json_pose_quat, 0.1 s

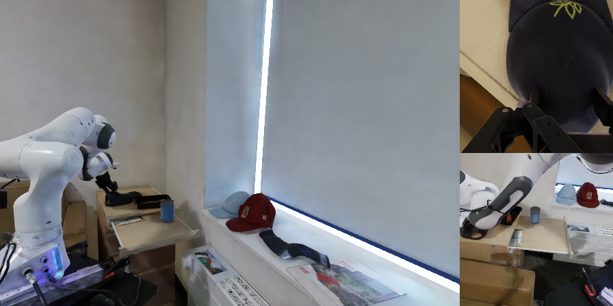R 656 527 75, 49 9 -87, 14 -99 -2, 56. Camera -386 -816 546, 89 44 -13, 45 -89 3
{"arm": {"position": [0.656, 0.527, 0.075], "rotation": [0.028, -0.964, -0.068, -0.255], "gripper": 0.056}}

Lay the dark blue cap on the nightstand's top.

{"arm": {"position": [0.641, 0.519, 0.122], "rotation": [0.027, -0.966, -0.068, -0.249], "gripper": 0.065}}
